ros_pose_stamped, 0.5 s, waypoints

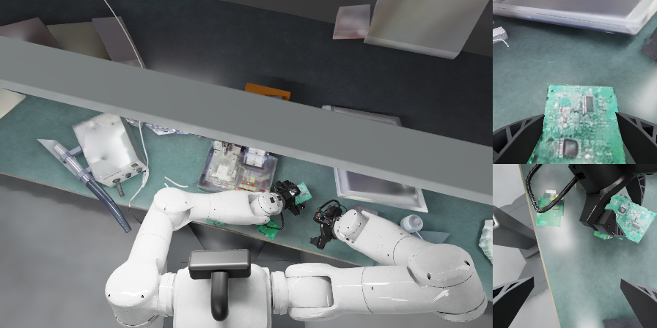R 191 -320 188, 17 26 -95, 84 -54 0, 89. L 339 -278 75, 34 -64 -69, -88 -48 1, 76. Camera 52 -47 1344, 31 -1 -95, -2 -100 1
right_pose: {position: {x: 0.1910, y: -0.3197, z: 0.1882}, orientation: {x: -0.865, y: -0.476, z: -0.137, w: 0.075}}
right_gripper: {position: 0.0890}
left_pose: {position: {x: 0.3392, y: -0.2784, z: 0.0746}, orientation: {x: 0.790, y: -0.468, z: 0.337, w: 0.208}}
left_gripper: {position: 0.0759}

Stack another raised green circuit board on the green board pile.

right_pose: {position: {x: 0.1910, y: -0.3198, z: 0.1881}, orientation: {x: -0.866, y: -0.476, z: -0.137, w: 0.074}}
right_gripper: {position: 0.0898}
left_pose: {position: {x: 0.3387, y: -0.2786, z: 0.0746}, orientation: {x: 0.790, y: -0.468, z: 0.336, w: 0.208}}
left_gripper: {position: 0.0894}
